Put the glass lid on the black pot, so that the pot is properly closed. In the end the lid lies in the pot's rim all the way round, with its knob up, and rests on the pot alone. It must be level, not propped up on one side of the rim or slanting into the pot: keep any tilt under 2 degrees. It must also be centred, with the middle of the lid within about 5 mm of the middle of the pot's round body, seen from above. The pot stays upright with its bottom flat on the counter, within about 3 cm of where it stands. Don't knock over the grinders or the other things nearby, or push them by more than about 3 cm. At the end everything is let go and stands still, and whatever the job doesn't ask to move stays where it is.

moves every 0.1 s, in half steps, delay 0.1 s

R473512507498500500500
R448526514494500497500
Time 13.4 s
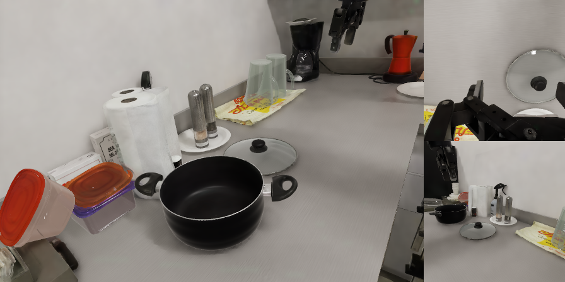C526 R579536430494599516430507429084e650439326

R444528513494500497500
R427538520492502497500
R419542523492504499500
R410546528492504499500
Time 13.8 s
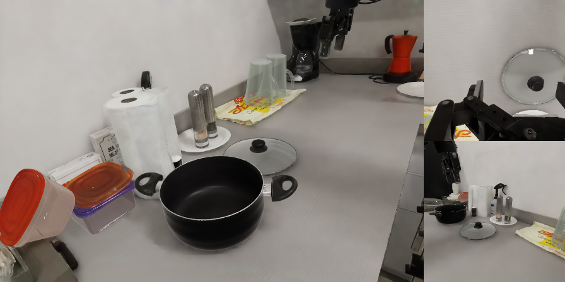C526 R573540431495599513431506428084e645439331

R429536524494504499500
R427540524494504499500
R425542523494504499500
R417548524494504499500
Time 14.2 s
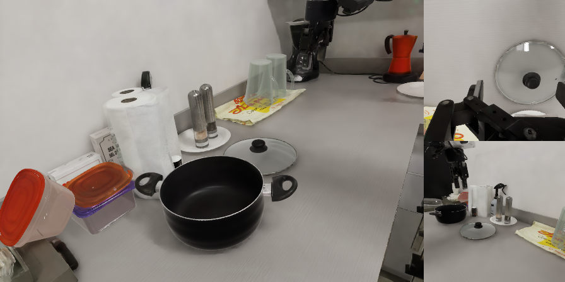C526 R563546434497599510431505428084e636441339

R431538520
R431546522494504499500
R429550522494504501500
R423558523494504501500
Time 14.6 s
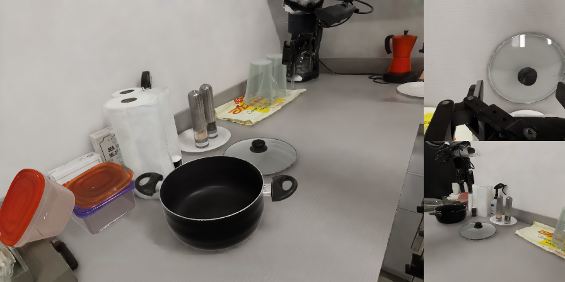C526 R553552436498600508431504428084e627444346

R435546518496504500500
R435554520494504499500
R433558520494504499500
R429566520494504499500
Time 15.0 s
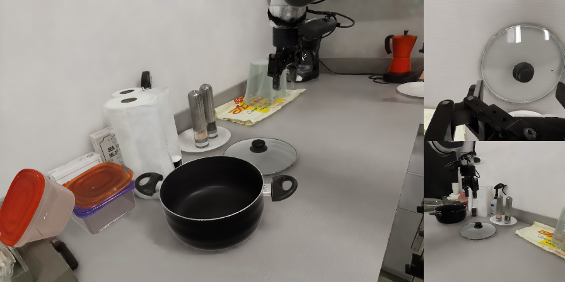C526 R545559438499600505431503428084e619448353

R444554517494504499500
R446562516494504499500
R448568516494504499500
R444576515492504499500
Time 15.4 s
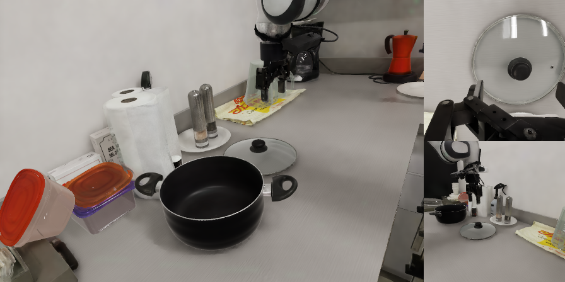C526 R537568440500600503431502428084e611454359

R454562513494504499500
R458570511
R460576511
R463580510
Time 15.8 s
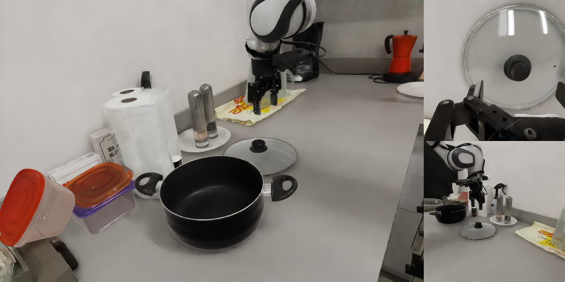C526 R532578442501600500431501428084e605460364

R467568508
R475562505
R481554504
R486546502
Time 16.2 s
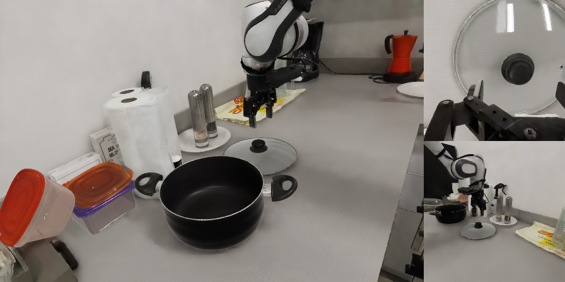C526 R528589443502600500431501428084e600466368

R488540501
R490534501
R490528499
R490524499
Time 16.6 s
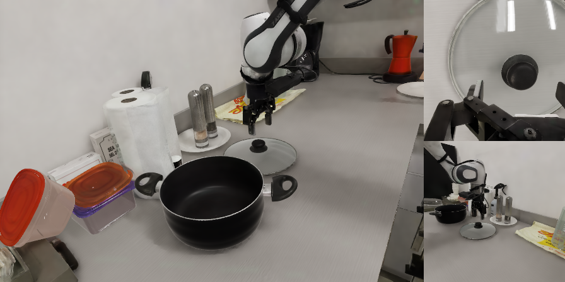C526 R528595443502600500431501428084e598469369

R490522499
R492522499
R492522499
R492518499
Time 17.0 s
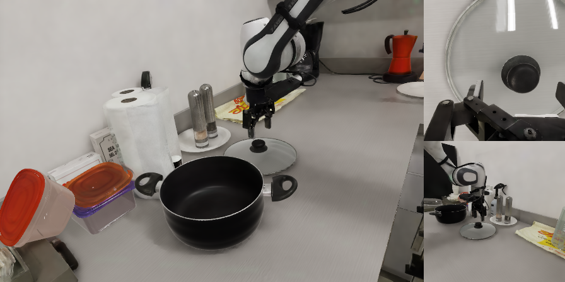C526 R527598443502600500431501428084e597471370

R494512497
R494506497
R494504497
R494502497
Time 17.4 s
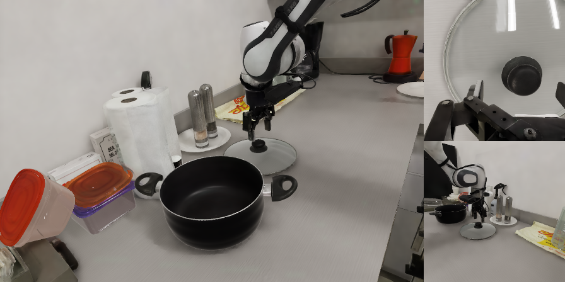C526 R527599443502600500431501428084e597472371

R494502497
R496502498
R498502498
hold
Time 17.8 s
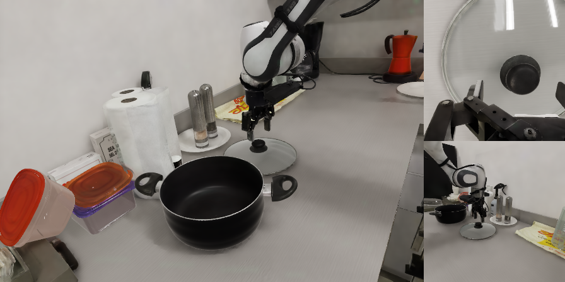C526 R526599443501600500430500429084e596472371

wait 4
R498510496
R497518496
R497526494
R497526494
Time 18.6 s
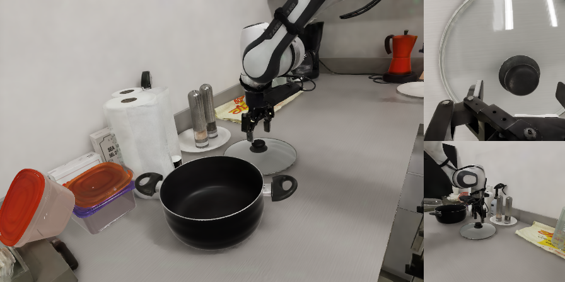C526 R526601443501600500430500429084e596472371

R498524496
R498522498
R500520498
R500514500
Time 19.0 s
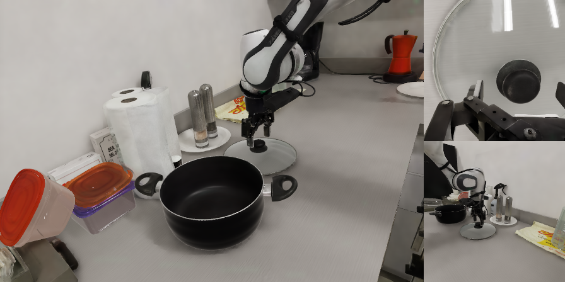C526 R526605442501600500430500429084e595474371

R500508500
R498504500
R498502502500500500492
R498502502500500500492
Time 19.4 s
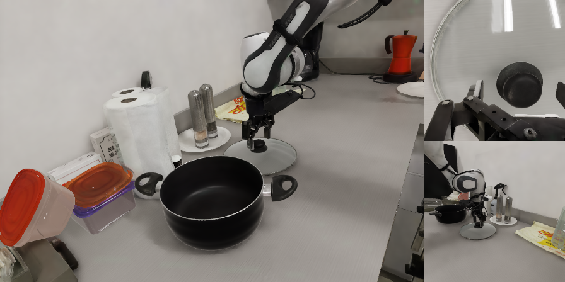C526 R526606442501600500430500429083e595475372

R498502502500500500486
R498502502500500500492
R498502502500500500460
R500500502500500500460
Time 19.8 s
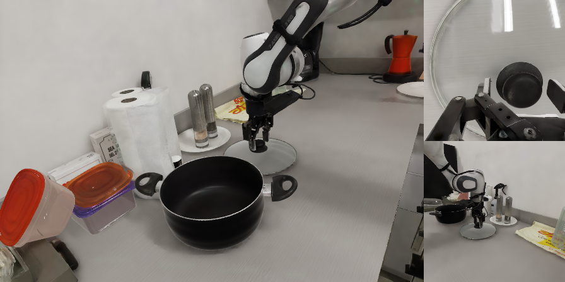C526 R526606442501600500430500429066e594475372

R500500500500500500460
R500500500500500500460
R502500500500500500460
R502500500500500500460
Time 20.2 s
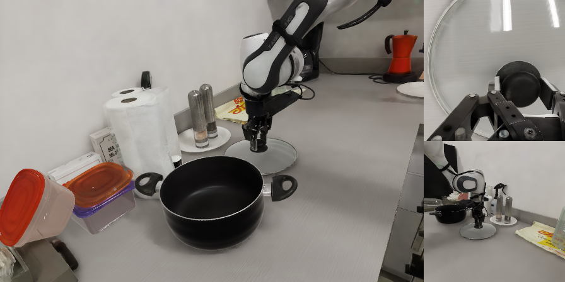C526 R525606442500600500430500429046e594475372

R502500500500500500460
R502500500500500500460
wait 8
R504476498
R509452495
R509410489
R510368483498500498490
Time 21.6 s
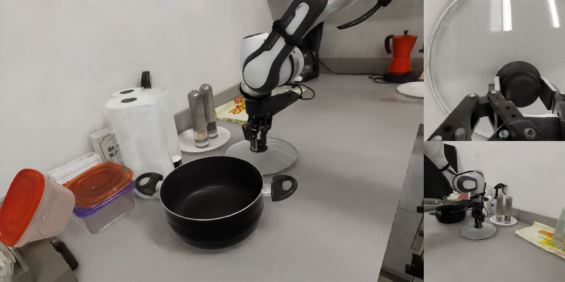C526 R525606442500600500430500429046e595475372

R507330473
R507352473
R504346464497500496490
R498352449497500494490
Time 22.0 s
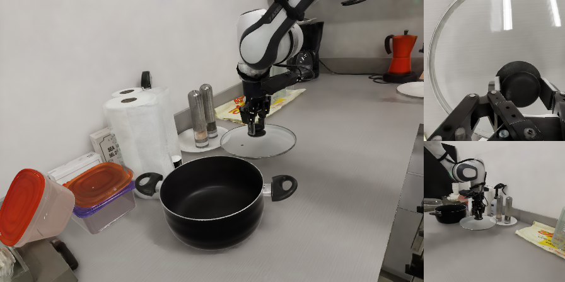C526 R524590442500600499429499429046e598468368

R489348436497500494490
R475372424497500494490
R466398415499498494490
R462426413499498494490
